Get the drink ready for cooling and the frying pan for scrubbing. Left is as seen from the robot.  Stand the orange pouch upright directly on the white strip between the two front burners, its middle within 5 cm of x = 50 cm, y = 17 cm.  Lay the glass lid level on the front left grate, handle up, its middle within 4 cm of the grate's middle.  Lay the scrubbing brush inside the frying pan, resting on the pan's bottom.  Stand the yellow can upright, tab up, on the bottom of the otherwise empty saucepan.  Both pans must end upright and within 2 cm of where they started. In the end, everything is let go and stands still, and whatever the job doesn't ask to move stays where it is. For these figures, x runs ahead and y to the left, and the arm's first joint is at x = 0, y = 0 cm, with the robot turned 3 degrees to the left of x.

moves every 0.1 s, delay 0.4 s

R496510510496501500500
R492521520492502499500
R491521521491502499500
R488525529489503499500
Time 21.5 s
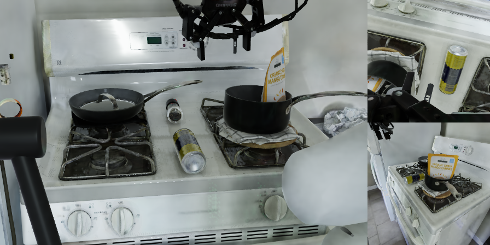C521 R519552470506598520406513468084e571503353

R487526534488504499500
R485529538487505499500
R483531541486505499500
R482532542486505499500
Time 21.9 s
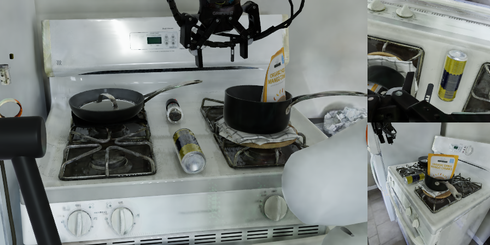C521 R517560474508599511406512467084e568499362

R481532542486505499500
R481532541486505499500
R482531540486505499500
R483530539485505498500
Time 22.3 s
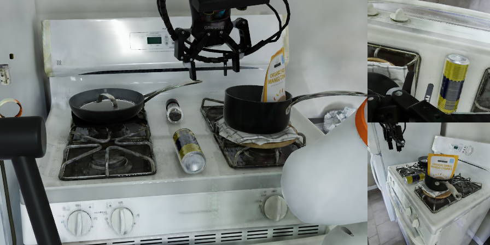C521 R514569484510600498405508469084e563494379

R484529538484505498500
R484529538484505497500
R484530538484505497500
R485530539485505497500
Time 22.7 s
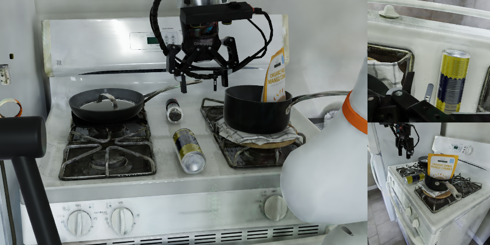C521 R510579493510599486404505471084e558493397

R485530540485505497500
R487529540485505497500
R488527538486504496500
R490524534488504496500
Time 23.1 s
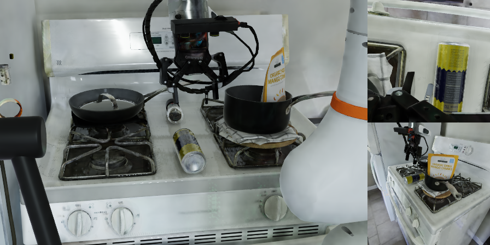C521 R506589503510595471403502474084e553498418

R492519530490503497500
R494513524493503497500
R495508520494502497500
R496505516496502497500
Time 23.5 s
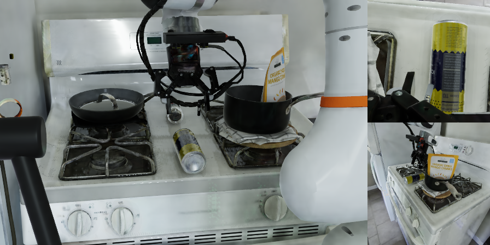C521 R502598512510590458403500477084e549507437

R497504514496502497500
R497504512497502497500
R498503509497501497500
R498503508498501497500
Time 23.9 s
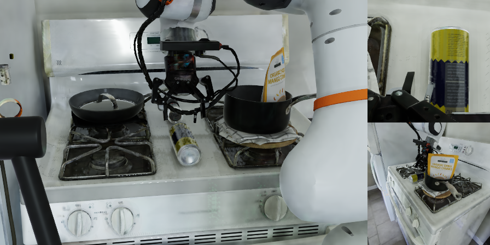C521 R500603517509587451402498479084e547515448

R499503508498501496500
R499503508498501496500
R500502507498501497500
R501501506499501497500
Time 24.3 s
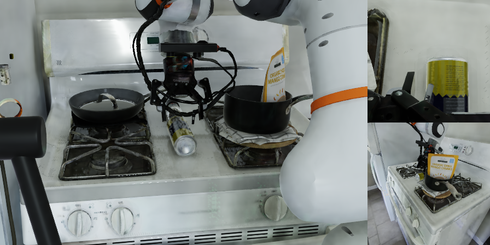C521 R499605520508585448402497480084e545520452

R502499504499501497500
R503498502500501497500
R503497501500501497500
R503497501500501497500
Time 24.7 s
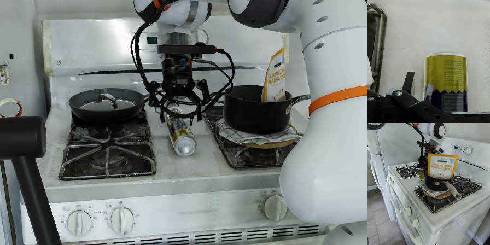C521 R498607521509584447402497480084e544523454

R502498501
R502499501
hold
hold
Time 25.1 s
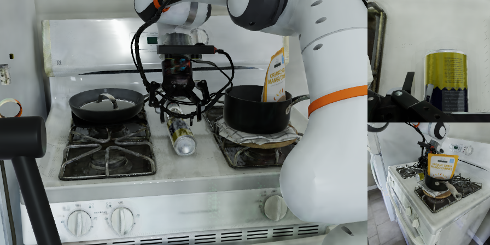C521 R498606522509584446402498481084e544524455

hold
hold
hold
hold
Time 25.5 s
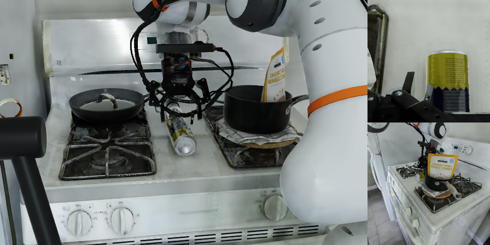C521 R499606522510584446402500481084e544525455

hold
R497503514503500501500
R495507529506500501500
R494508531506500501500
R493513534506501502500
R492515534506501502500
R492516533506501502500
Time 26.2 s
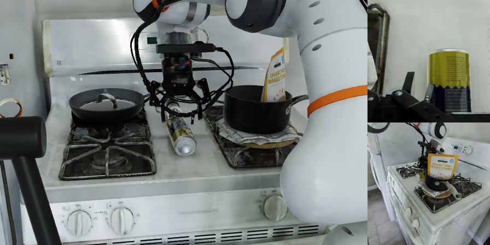C521 R499606524510585448402501481084e543526456

R493514529506500502500
R494515521505500502500
R495515515504500502500
R497515510504500502500
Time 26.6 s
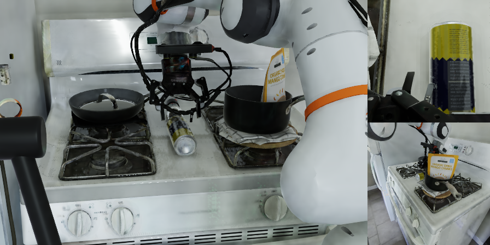C521 R498609533510587452402501482084e541532460

R498514508503500502500
R499512506503499501500
R500511503
R501512501
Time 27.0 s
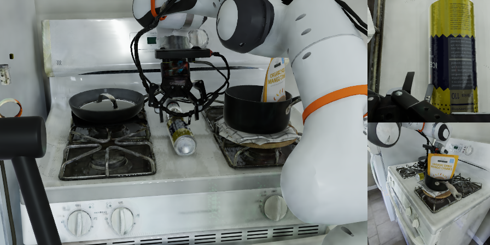C521 R497612536509588454401501483084e541535461

R501513499
R502511499
R502508499
R502505499
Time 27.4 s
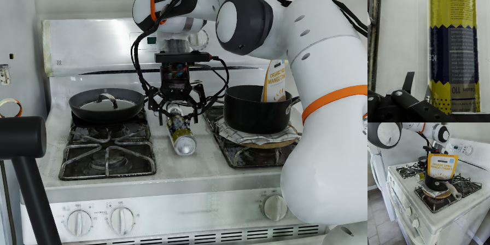C521 R496615537509589455401501483084e540536462

R502503500
R503502499
R503500497
R503498497
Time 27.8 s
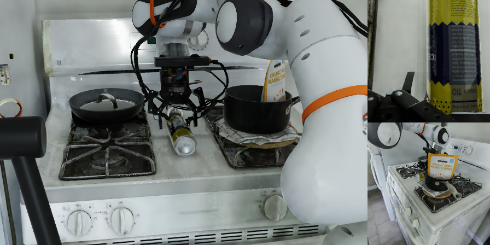C521 R496617537509589456401501483084e540536462

R502497497
R502497498
hold
hold
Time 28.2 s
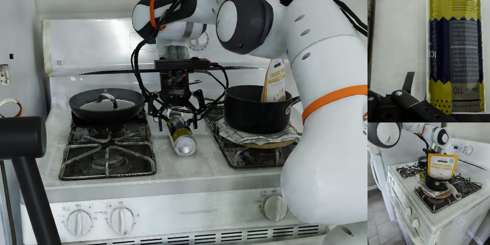C521 R496618537509590457402501482084e541535461

hold
R498501501
R498501501
R497501501
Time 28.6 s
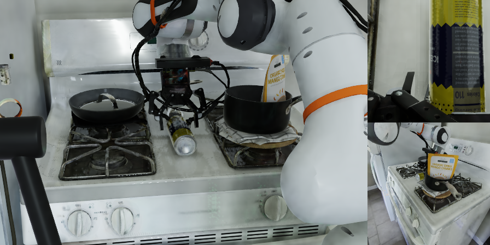C521 R497617536509590457402501482084e541534461

R497501501
R497501501
R497501501
R497501501
R497501501
R498501501
R498501501
R498501501
R499501502
R499500502
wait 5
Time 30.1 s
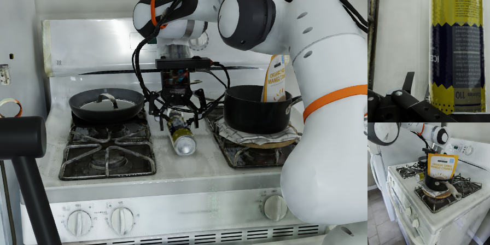C521 R497618537509590457402501482084e541534461

R500499498
R500499498
R501500498499501500460
R501500498499501500460
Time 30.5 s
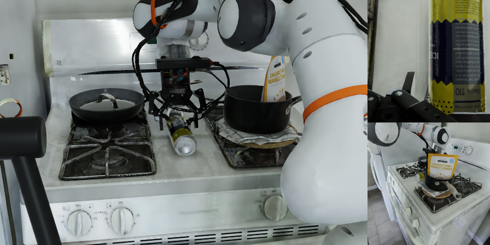C521 R497618537508590457402500482084e541534461

R501500498499501500460
R500499498500501500460
R500499499500501500460
R500499499500501500460
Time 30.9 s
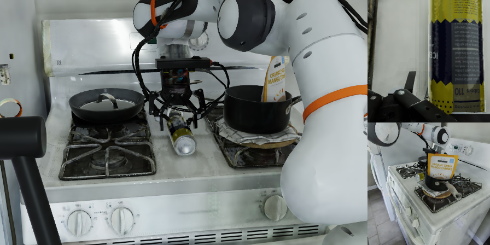C521 R497618537508590457402500482072e541534461

R500499499500501500460
R500499499500501500460
hold
hold
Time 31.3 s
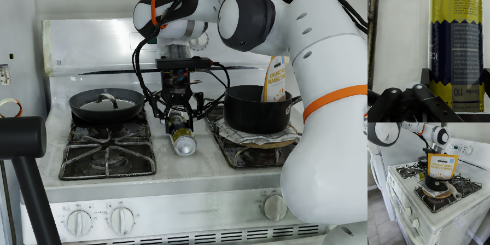C521 R497618537508590457402500482056e541534461

hold
hold
R500485499506502499490
R500471500511504498490
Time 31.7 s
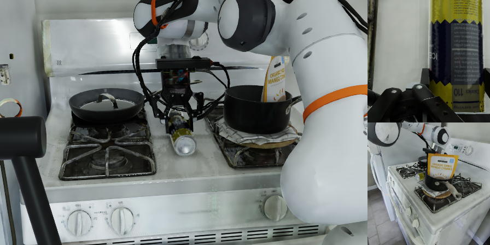C521 R497618537508590457402500483056e541534461

R501462501518506496490
R503456499523508494490
R506460498526508492490
R510466496528508491490
R512472496528508490490
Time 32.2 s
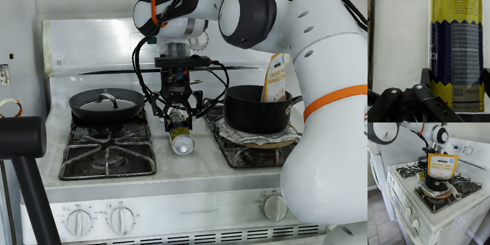C521 R495614539506592462401501487056e542529458

R514475496528509490490
R515476498528509490490
R514475500529508491490
R513475501529508491490
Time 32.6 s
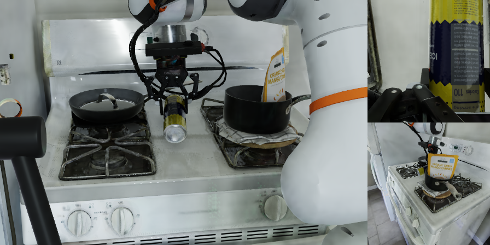C521 R493604541509599488400509501056e544515446

R511475502529508492490
R509477502529508492490
R508478503529507493490
R506481504529507493490
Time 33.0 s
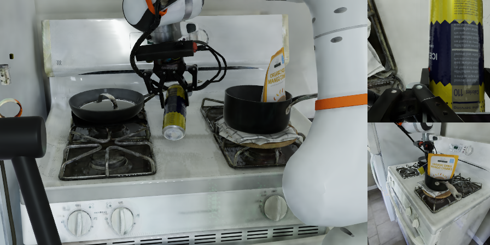C521 R495599542518598511403516516056e545506435

R505483505529507493490
R504485506528507493490
R502486507528507494490
R501485508528506494490
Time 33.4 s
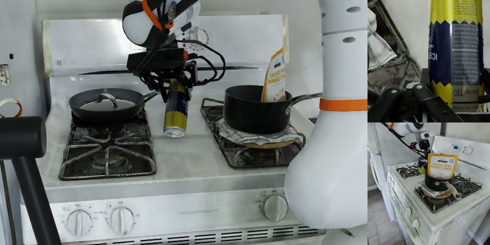C521 R496596543527591531406517529056e545502428

R500484509529506494490
R500484509528506493490
R500484509528507493490
R499484510526506493490
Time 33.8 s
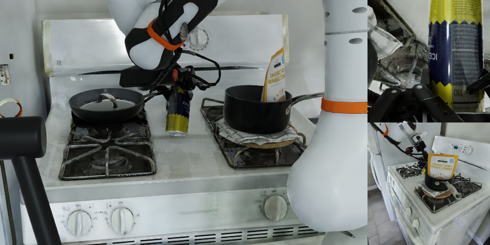C521 R498595544539576552412514545056e544501425

R497485512524505493490
R496490512520504493490
R496493512516502494490
R495494511512501495490
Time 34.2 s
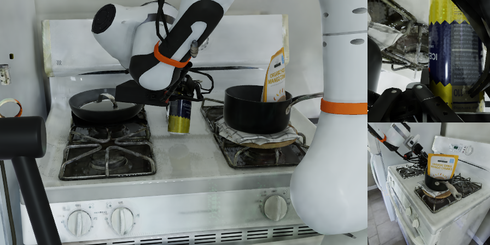C521 R499594544548559565417506556056e541502424

R494494511509499496490
R494494511507498496490
R493494511506498496490
R493493510505497496490
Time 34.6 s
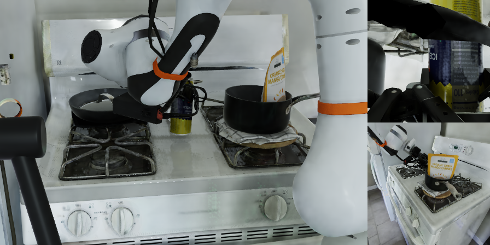C521 R499596545553550568421501561056e538503426

R492490510504497496490
R492488510504497496490
R492486510504497496490
R492486510504497496490
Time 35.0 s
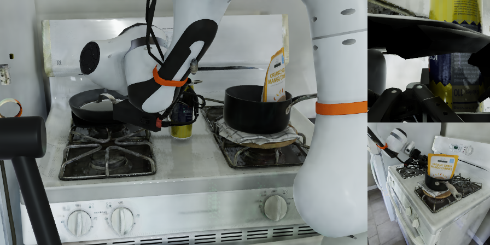C521 R500598545554548569421500562056e537504427

R492486510504497496490
R493488509503497497490
R495492506502498498490
R497496504
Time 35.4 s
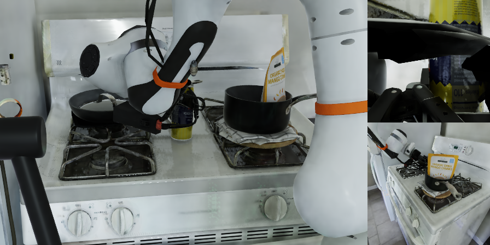C521 R500598545554547569421500562056e537505427

R500499502
hold
hold
hold
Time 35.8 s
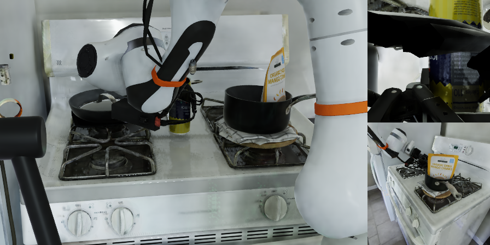C521 R498595547554544572420499560056e536505427

hold
hold
R500503499
R500506499
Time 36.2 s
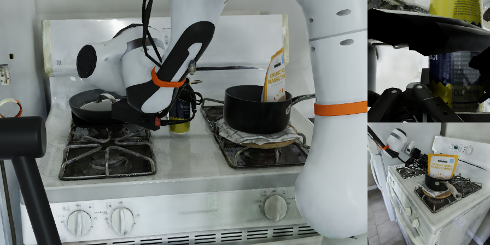C521 R498595548554544572420500560056e536505427

R500508499
R500510499
R500511500
R500511500
R499511500
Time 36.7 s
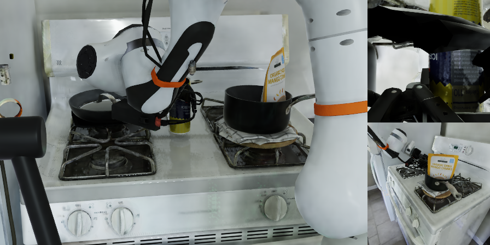C521 R498596548554544572420500560056e535505428

R499512500
R499511500
R499512500
R499515499
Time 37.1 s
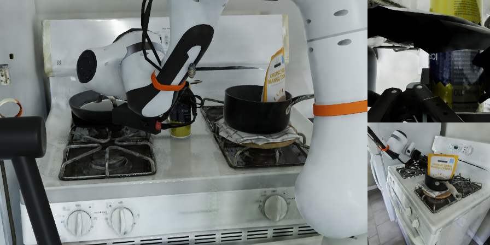C521 R498598548554544572420502559056e535506428

R499517499
R500520499
R500523498
R500525498
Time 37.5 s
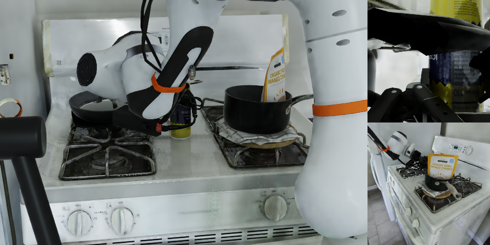C521 R498599548554543572419502559056e534506429

R500528498
R500500500500500500490
hold
hold
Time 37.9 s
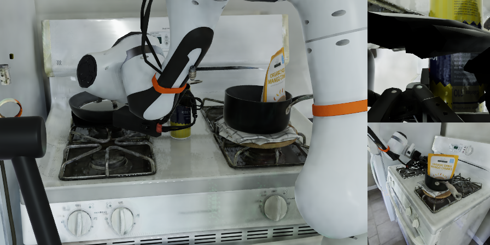C521 R498599548554542573419502559056e534507429

hold
R500500500500500500528
R500500500500500500528
R500500500500500500528
R500502499500500500521
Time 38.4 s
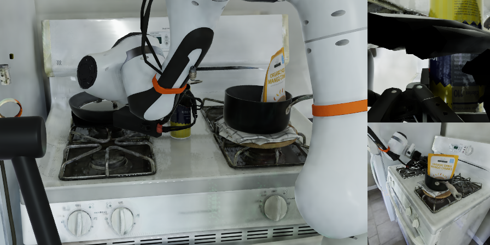C521 R498599548554542573419502559056e534507429

R501505497499500500513
R501505497499500500505
R502505497
R502505497
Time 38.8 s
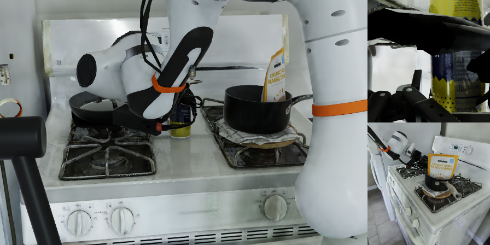C521 R498598549554541573419502559079e534507429

R502505497
R501504498
R500502499
hold
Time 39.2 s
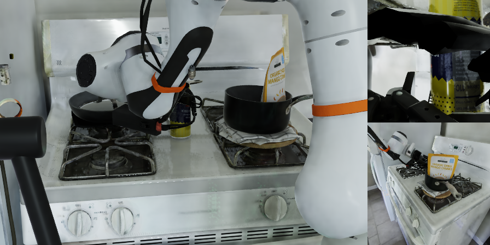C521 R498598549554541573419502559084e534507429

hold
R493492491
R486483481
R480468472496500504500
